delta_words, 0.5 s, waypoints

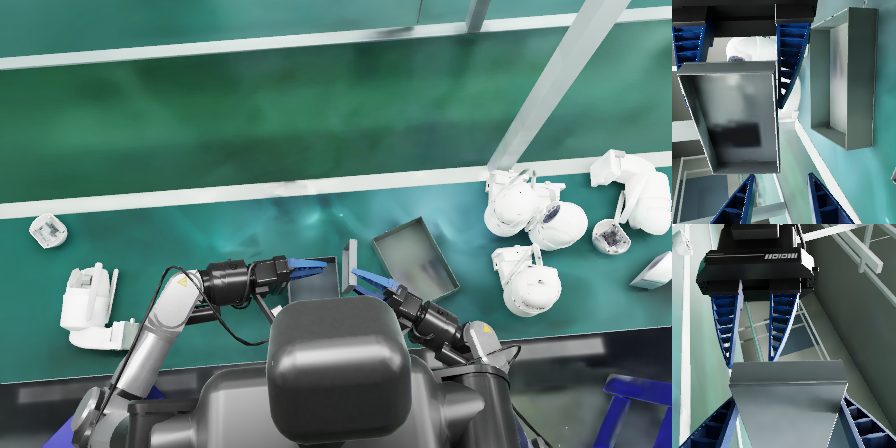R 21 1130 266, -86 -17 47, 25 -96 11, 59. L -52 1146 292, 94 27 20, -26 96 -11, 31. Camera 1331, -1 95 32, 100 1 0

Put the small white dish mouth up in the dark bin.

R right 0 tipaway 0 close 15 L right 12 down 2 away 1 tipaway 0 close 1
